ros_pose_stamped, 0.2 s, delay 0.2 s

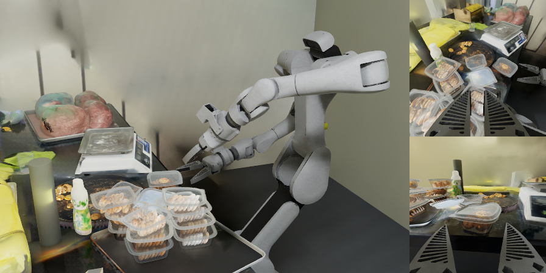R 194 -241 41, 95 25 -20, 25 -97 0, 119. L 260 124 281, 43 -56 -71, -79 -61 0, 28. Base. Camera 581 1455 859, -25 -90 -34, -96 27 0
right_pose: {position: {x: 0.1938, y: -0.2409, z: 0.0410}, orientation: {x: -0.768, y: -0.099, z: -0.628, w: 0.081}}
right_gripper: {position: 0.1186}
left_pose: {position: {x: 0.2601, y: 0.1239, z: 0.2808}, orientation: {x: 0.828, y: -0.408, z: 0.344, w: 0.170}}
left_gripper: {position: 0.0279}
base: {forward: 0.0000, left: 0.0000, turn_left: 0.000}

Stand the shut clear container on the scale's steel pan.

right_pose: {position: {x: 0.1975, y: -0.2380, z: 0.0379}, orientation: {x: -0.768, y: -0.099, z: -0.628, w: 0.082}}
right_gripper: {position: 0.1200}
left_pose: {position: {x: 0.2602, y: 0.1238, z: 0.2808}, orientation: {x: 0.828, y: -0.409, z: 0.344, w: 0.170}}
left_gripper: {position: 0.0299}
